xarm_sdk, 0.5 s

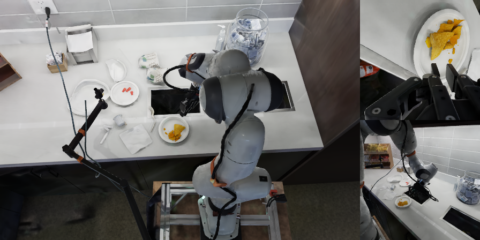R 396 154 78, -39 41 -83, -55 61 56, 17. Camera -231 168 1257, 45 0 -89, 1 -100 0
arm.set_servo_cartesian([396.1, 154.4, 77.7, 145.6, -0.5, -137.5])
arm.set_gripper_position(167)

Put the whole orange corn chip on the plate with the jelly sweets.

arm.set_servo_cartesian([383.9, 142.6, 58.0, 130.6, -0.1, -138.2])
arm.set_gripper_position(174)
